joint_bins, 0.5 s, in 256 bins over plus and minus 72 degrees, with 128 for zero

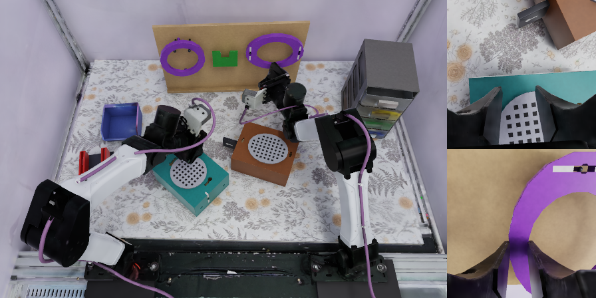R joints 17 132 73 58 -9 -91, 596 -125 154, 89 45 0, 0 1 100, 21. L joints -27 81 49 -12 13 11, 318 112 126, 54 -52 -66, -68 -73 1, 38. Camera -173 12 972, 50 2 -87, 1 -100 -2

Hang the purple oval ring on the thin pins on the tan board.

128 132 135 124 128 128 0 128 128 128 128 128 128 112
